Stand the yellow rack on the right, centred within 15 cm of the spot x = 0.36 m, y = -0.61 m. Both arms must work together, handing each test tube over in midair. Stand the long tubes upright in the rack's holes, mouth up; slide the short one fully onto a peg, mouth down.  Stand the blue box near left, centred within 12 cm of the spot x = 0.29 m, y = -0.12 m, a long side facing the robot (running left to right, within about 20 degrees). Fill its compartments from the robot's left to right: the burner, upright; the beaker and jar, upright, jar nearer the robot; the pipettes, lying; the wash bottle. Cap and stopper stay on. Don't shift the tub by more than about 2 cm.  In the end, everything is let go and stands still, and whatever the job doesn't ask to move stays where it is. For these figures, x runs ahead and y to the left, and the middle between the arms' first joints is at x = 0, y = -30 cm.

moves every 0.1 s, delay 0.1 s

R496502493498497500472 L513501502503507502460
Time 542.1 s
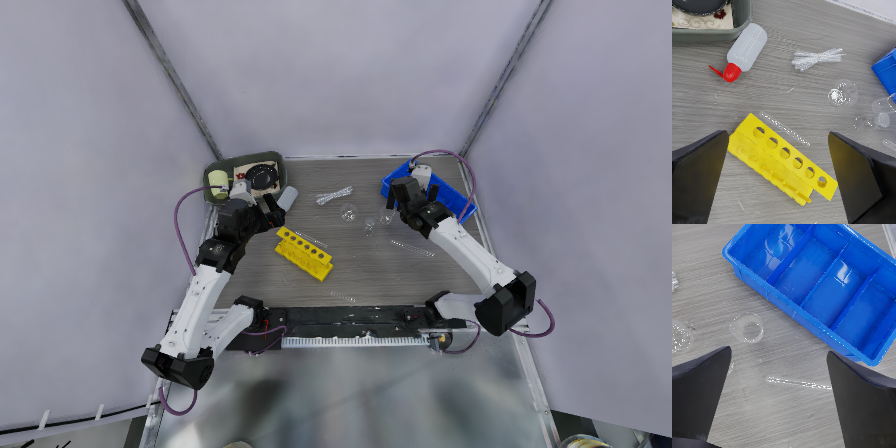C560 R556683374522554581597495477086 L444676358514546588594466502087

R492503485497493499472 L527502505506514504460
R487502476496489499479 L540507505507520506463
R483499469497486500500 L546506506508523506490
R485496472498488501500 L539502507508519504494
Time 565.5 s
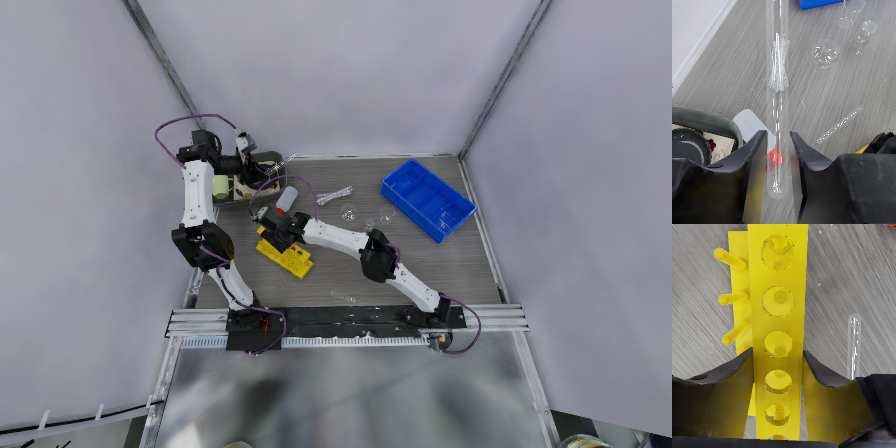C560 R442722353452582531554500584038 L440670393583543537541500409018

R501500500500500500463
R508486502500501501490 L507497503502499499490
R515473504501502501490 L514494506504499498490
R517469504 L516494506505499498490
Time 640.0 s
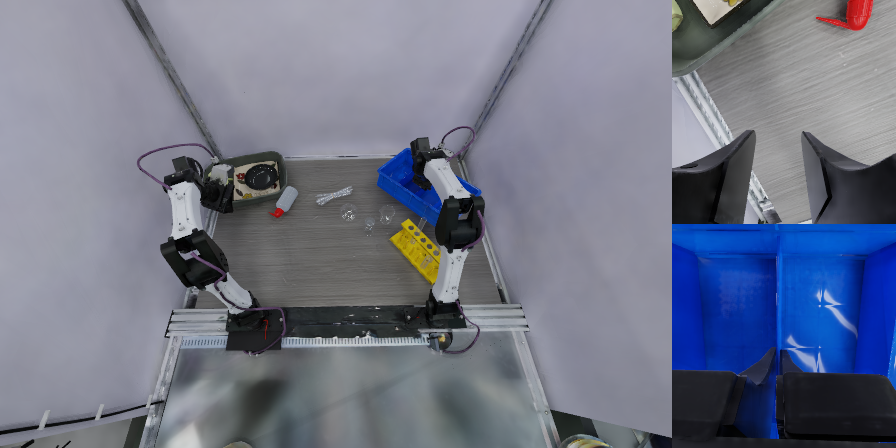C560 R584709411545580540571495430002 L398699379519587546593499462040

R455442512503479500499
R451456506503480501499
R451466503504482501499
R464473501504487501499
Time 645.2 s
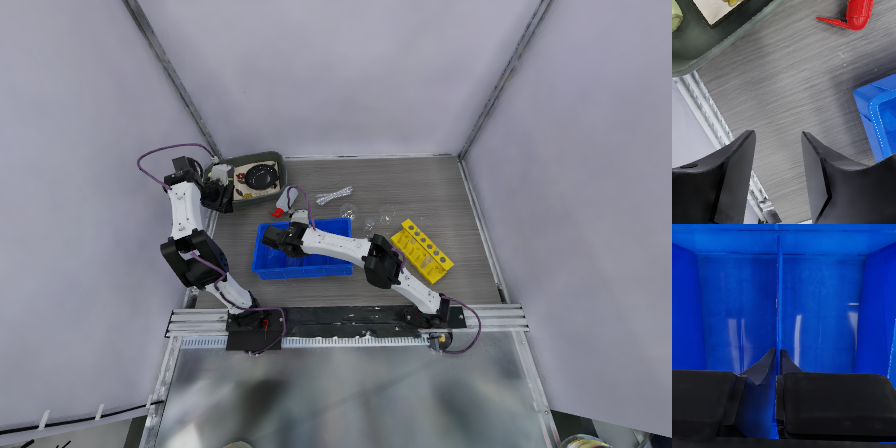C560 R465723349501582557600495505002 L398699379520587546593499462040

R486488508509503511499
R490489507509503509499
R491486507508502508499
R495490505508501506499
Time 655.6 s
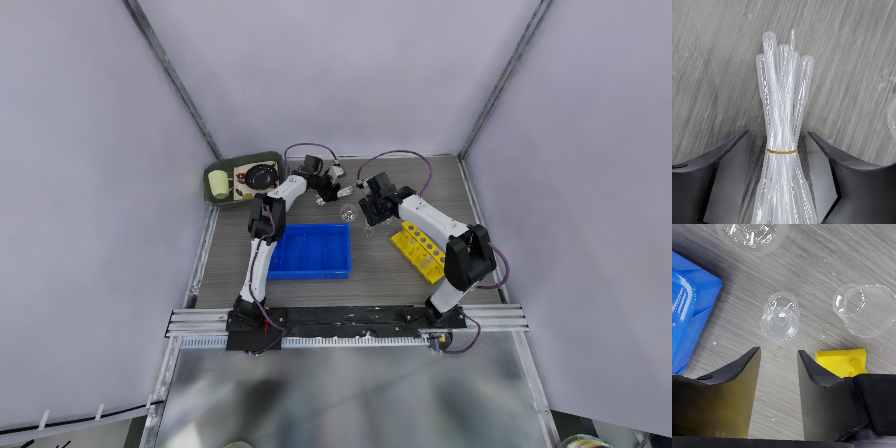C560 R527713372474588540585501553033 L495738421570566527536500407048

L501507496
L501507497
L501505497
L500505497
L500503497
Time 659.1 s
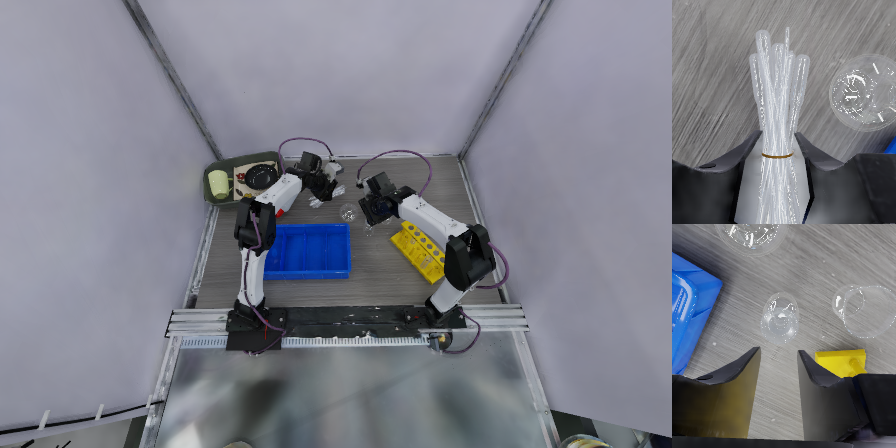C560 R527713372474588540585501552033 L489723406557575533557494418024

L488437462503470499490
L487446466503470499490
L487461472503474499490
L486472471501473499490
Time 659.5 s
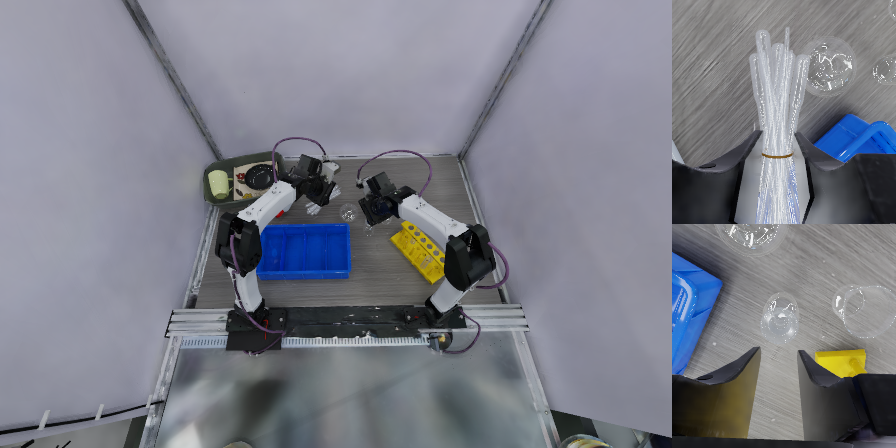C560 R527713372474588540585501552033 L486708392545577545575495434024

L485477468501473499490
L487478473502476498490
L488476471503475498490
L488478470504473497490
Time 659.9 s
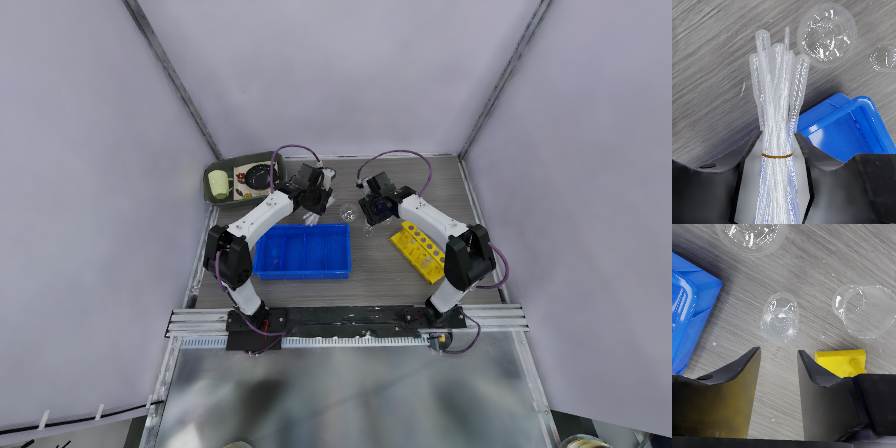C560 R527713372474588540585501552033 L483705381532581549586496450024

L489483475504476498490
L488489472504475497490
L488493472504473497490
L488496476504475497490
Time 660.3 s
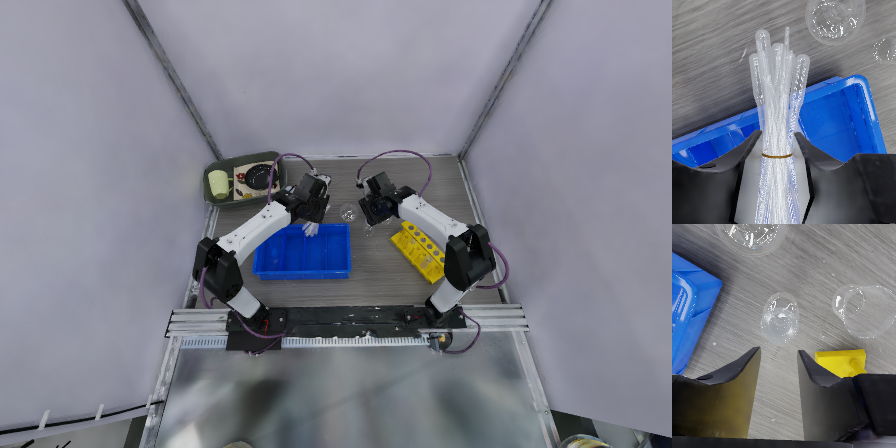C560 R527713372474588540585501552033 L480704370521582553594497467024

L489499474504476497490
L490500477505477496490
L490503477504478497490
L493499485505482497490
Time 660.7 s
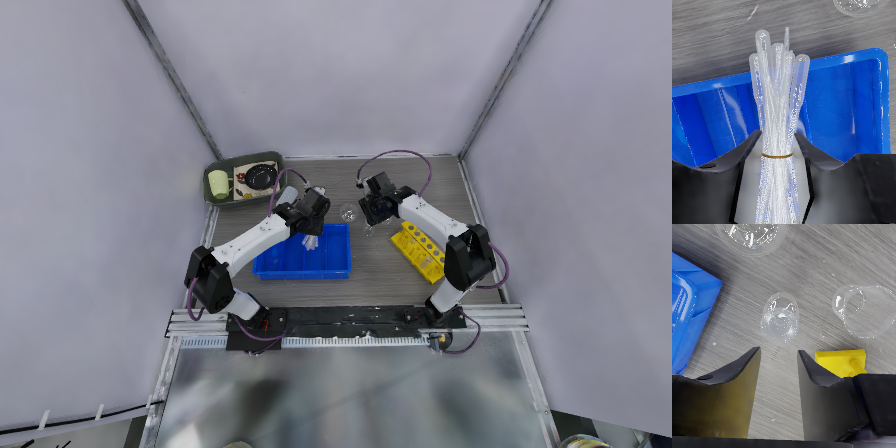C560 R527713372474588540585501552033 L477708359510584554599499484024

L495498491505485497490
L496499494505488497490
L497500493505491497490
L498498494505493497490
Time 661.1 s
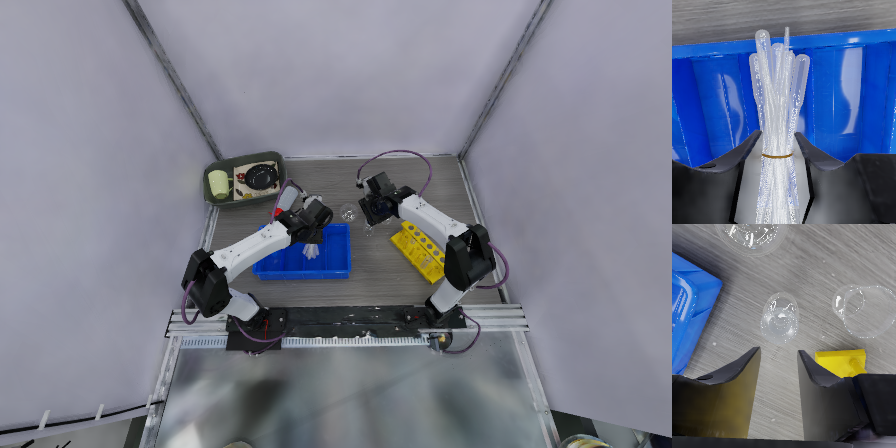C560 R527713372474588540585501552033 L475711354504584553600500494024

L499495497506494497490
L499494499506494497490
L499495499506494498490
L499496498506494498490
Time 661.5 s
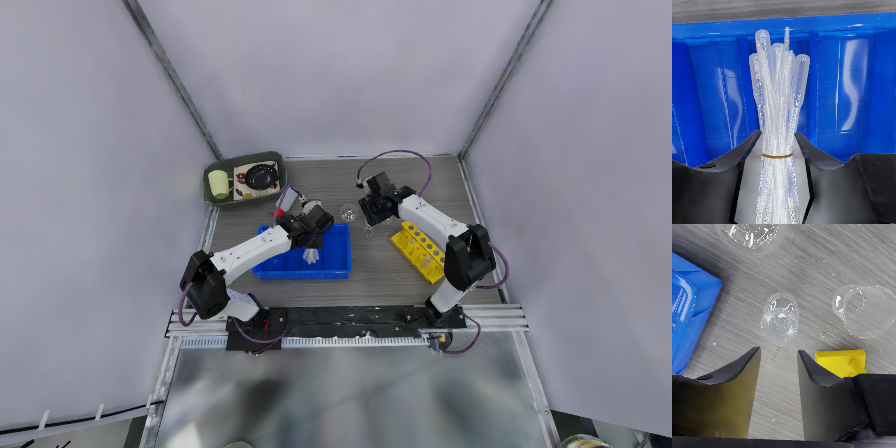C560 R527713372474588540585501552033 L475713350502585553600500496024

L499496498506495498490
L499494501506495497490
L499491504506495497490
L500490506506496497490
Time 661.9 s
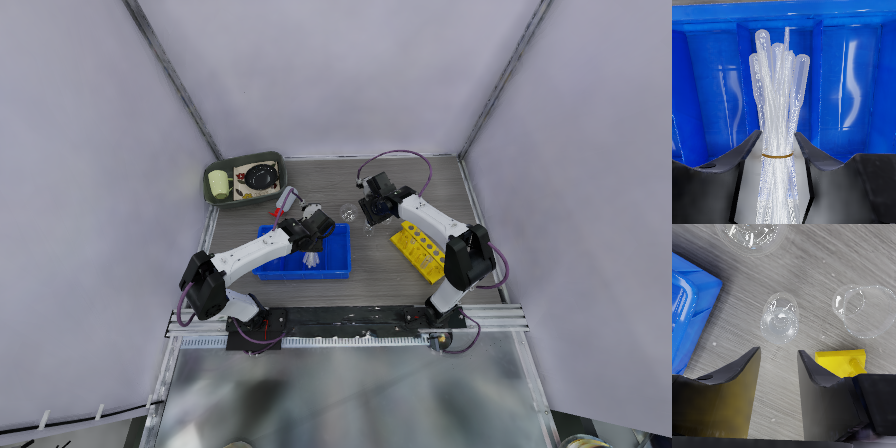C560 R527713372474588540585501552033 L475715348500585552600501498024

L500490507506496497490
L501490507506496497490
L501490507506496497490
L501490507506497497490
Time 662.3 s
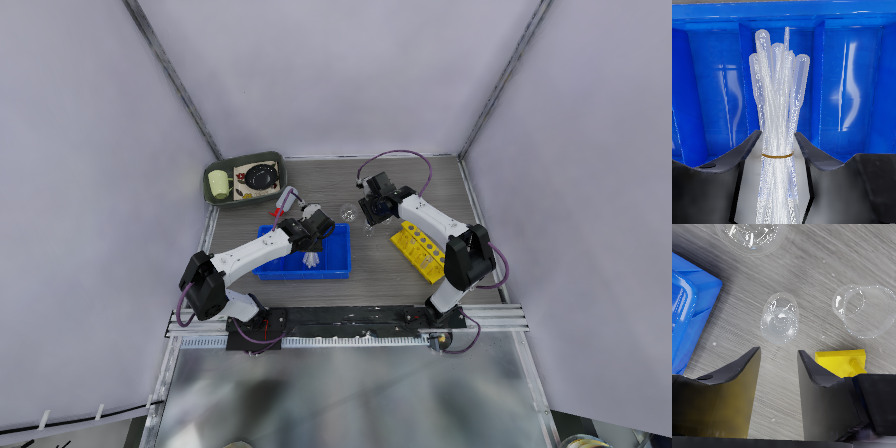C560 R527713372474588540585501552033 L474714348500585553600501499024

L502492506505498498490
L502495504503499498490
L503498503
L503500503
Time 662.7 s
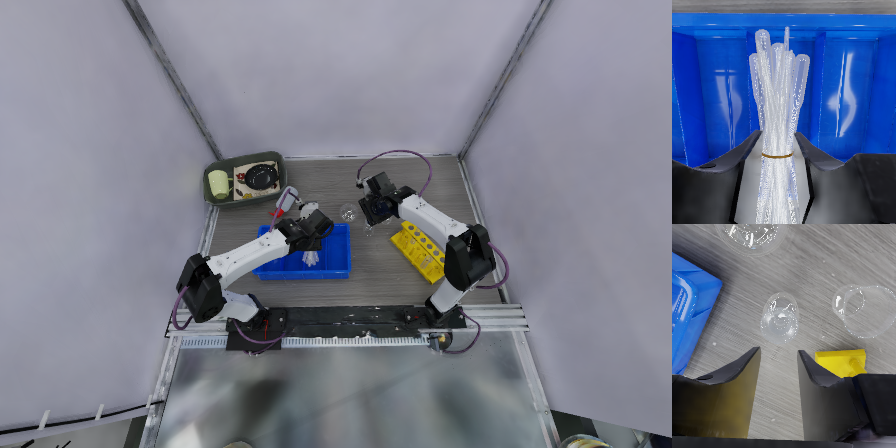C560 R527713372474588540585501552033 L474712349500583556600500502024

L503500502
L502500501
hold
hold
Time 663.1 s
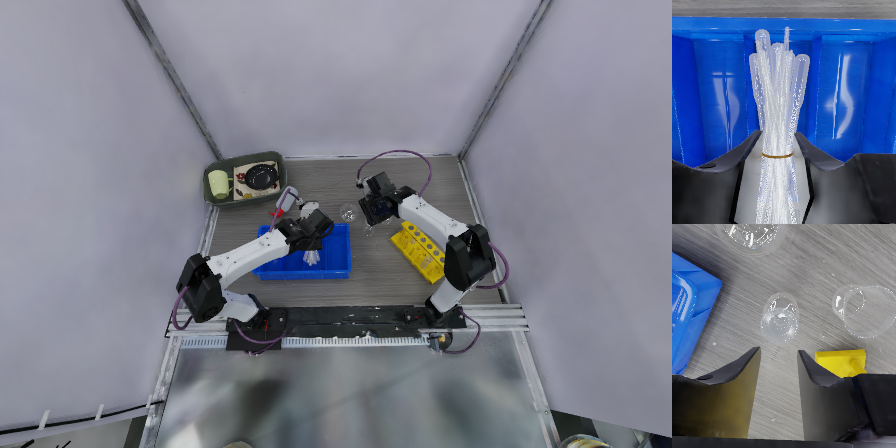C560 R527713372474588540585501552033 L474712350500582557600498502024

hold
R497503505502500501537 L508511507502501498490
R494506510503500502537 L516520513504501495490
R491516513504500502527 L515535512504501496490
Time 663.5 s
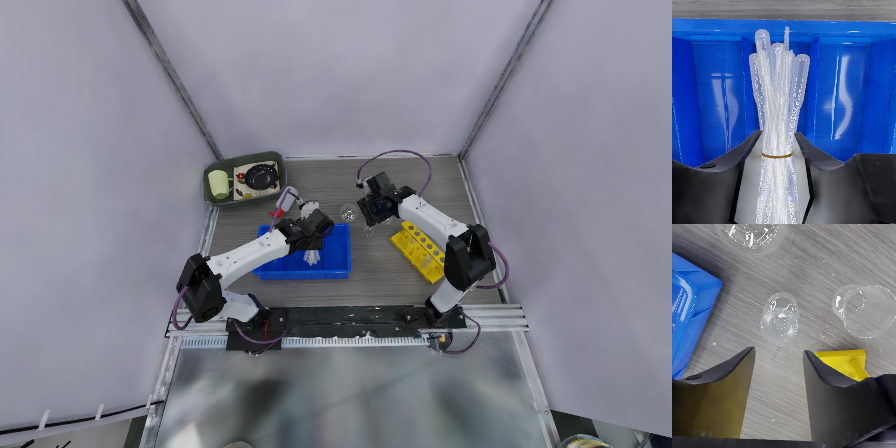C560 R527713372474588541585501552056 L475712351502581558600497502024

R490525515504500502500 L510546508
R492526512503500502500 L506541504500501500490
R497532506500500500500 L503535502
R499533502 L503526502500501500490
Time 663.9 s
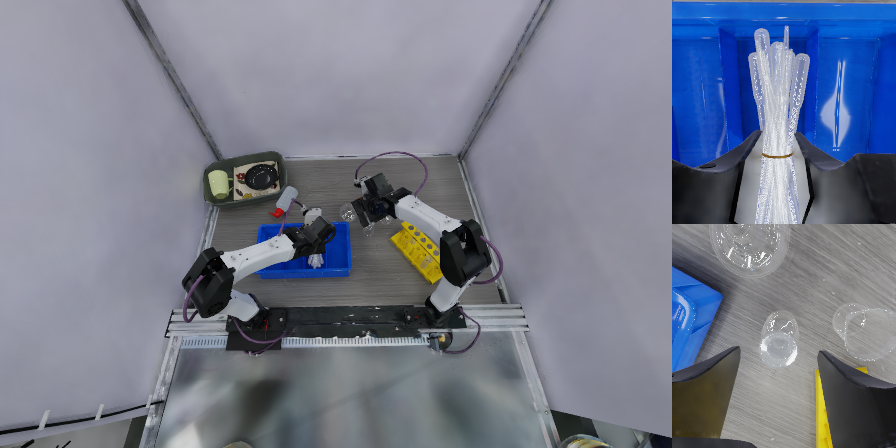C560 R525717376473586543585501552070 L477723352503580559600495501024

R500532499498500499500 L500527500
R501531498 L499524499498501502490
R501526498 L500520499
R501520498 L500514499
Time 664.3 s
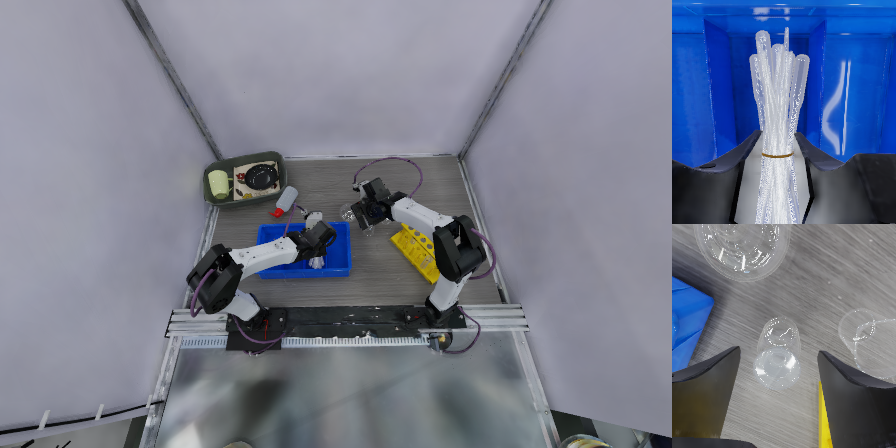C560 R524725377474587542585501552070 L477730352503580559600495501024

R501517497 L498514498
R501515497498500499500 L497514497498501503490
R502516496 L496516496497501503490
R503518495497500499500 L495517495497501504490
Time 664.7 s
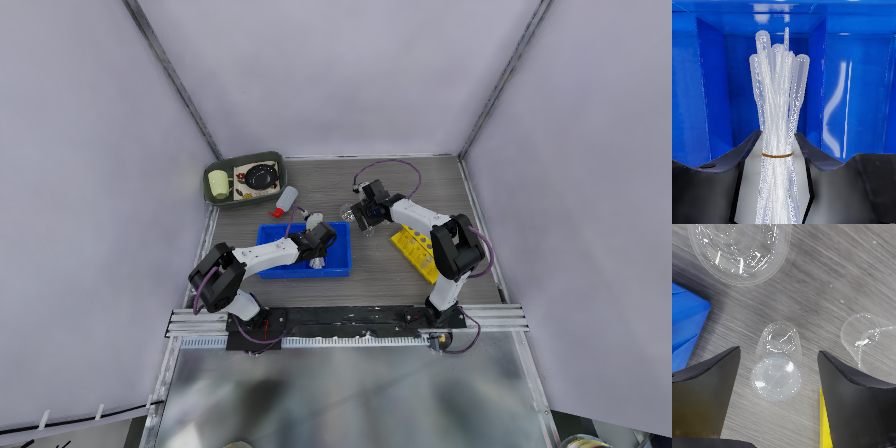C560 R524727377473587542585501552070 L478732352503580559600495501024

R503516495 L494517494497501503490
R503514495 L495515495497500503490
R502513494 L496511496497501503490
R502513493 L497509497498501502490
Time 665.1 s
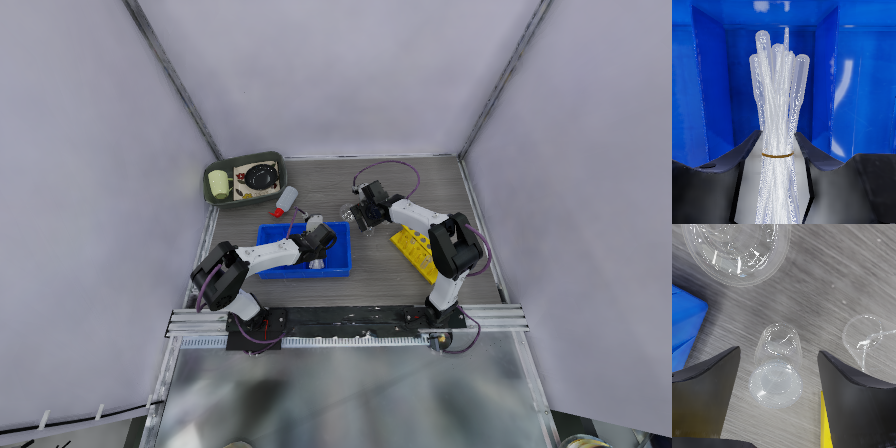C560 R524728377474587542585501552070 L477734352502581559600496501024

R502512494 L497509496497501503490
R503512494 L497509496497501503490
R503512494 L497509496497501503490
R502511494 L497508496497501502490
